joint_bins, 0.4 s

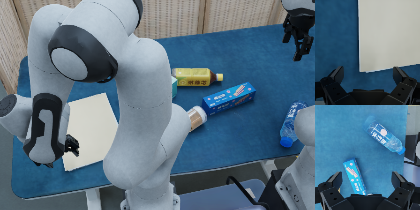R joints 1 -40 0 -154 1 112 45, 326 -245 307, -3 1 -100, -100 -1 3, 85. L joints 42 2 18 -161 -23 150 24, 173 518 50, 6 -25 -96, 20 -94 26, 85. Camera -471 293 1060, 64 -9 -77, -13 -99 0

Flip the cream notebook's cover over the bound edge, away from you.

128 128 128 128 128 128 128 255 131 128 125 128 128 128 128 255
